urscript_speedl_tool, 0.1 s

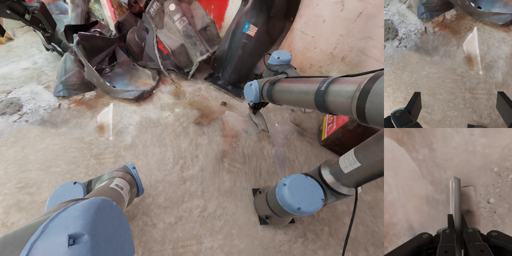R 350 679 564, 2 100 -3, 92 0 39, 7. L -400 236 418, -28 93 24, 96 25 14, 87. Camera 749, 2 83 56, 100 -3 0

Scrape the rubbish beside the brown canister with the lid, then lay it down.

speedl(in_tool([-0.008, 0.061, -0.003, 0.00, 0.00, -0.10]), a=5) # right
rq_move(255) # right
speedl(in_tool([0.000, 0.000, 0.000, 0.00, 0.00, 0.00]), a=5) # left
rq_move(0) # left
